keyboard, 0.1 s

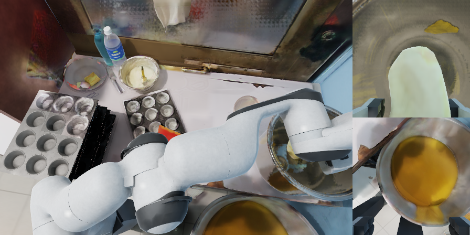R 205 650 -171, 1 100 -1, 63 -2 -78, 78. L 453 654 205, 16 97 16, 24 12 -96, 60. Camera 966, 0 91 42, 100 0 0

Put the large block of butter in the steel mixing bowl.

L> d1 f15 x3
